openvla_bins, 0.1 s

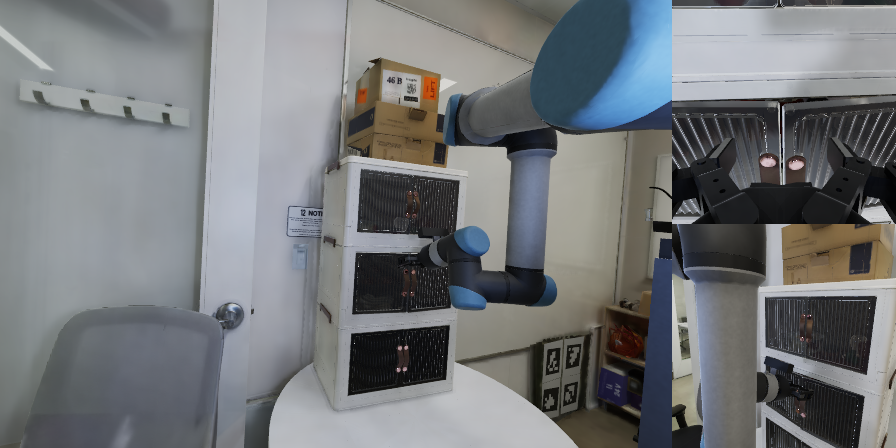R 254 138 905, -27 34 90, 96 5 27, 80. Camera 628, 6 -100 -3

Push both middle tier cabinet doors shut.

128 128 129 128 126 128 241
